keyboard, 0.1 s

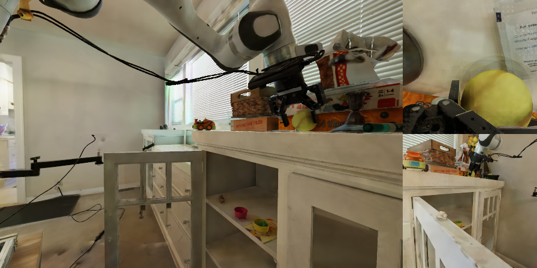R 294 -17 482, 38 91 15, -56 10 82, 78. Camera 394, 0 3 100, 100 0 0

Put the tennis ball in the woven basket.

> x4
